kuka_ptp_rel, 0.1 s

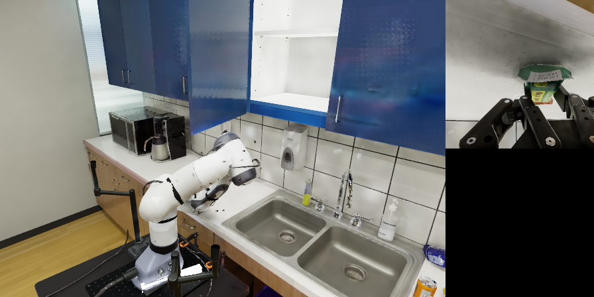R joints 132 -58 -116 -149 -153 130 108, 423 274 210, 63 29 -72, -41 91 0, 36. Camera -471 -833 1081, 65 67 -35, 72 -70 0

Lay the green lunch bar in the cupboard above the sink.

PTP_REL {A1 -4.08, A2 1.27, A3 2.90, A4 -0.32, A5 3.35, A6 1.81, A7 -1.72}
GRIP(0.0)
